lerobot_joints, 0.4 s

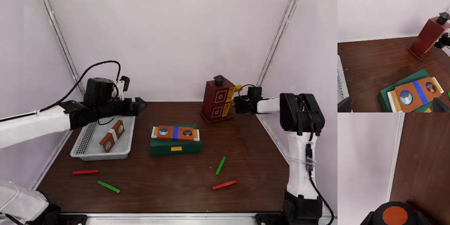R joints -3 133 90 11 -8 80, 625 -407 74, 86 10 -51, -49 -15 -86, 46. L joints -36 78 61 -8 -1 -19, 356 143 266, 74 -52 -42, -43 -85 29, 94. Camera -176 10 659, 77 0 -63, 0 -100 0
{"right_j1.pos": -3.0, "right_j2.pos": 132.5, "right_j3.pos": 90.2, "right_j4.pos": 11.3, "right_j5.pos": -8.2, "right_j6.pos": 79.7, "right_grip.pos": 49, "left_j1.pos": -36.2, "left_j2.pos": 78.3, "left_j3.pos": 61.4, "left_j4.pos": -7.8, "left_j5.pos": -1.4, "left_j6.pos": -19.0, "left_grip.pos": 100}

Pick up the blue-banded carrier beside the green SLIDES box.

{"right_j1.pos": -2.9, "right_j2.pos": 132.5, "right_j3.pos": 90.3, "right_j4.pos": 11.2, "right_j5.pos": -8.4, "right_j6.pos": 79.8, "right_grip.pos": 85, "left_j1.pos": -36.2, "left_j2.pos": 78.3, "left_j3.pos": 61.4, "left_j4.pos": -7.8, "left_j5.pos": -1.4, "left_j6.pos": -19.0, "left_grip.pos": 100}
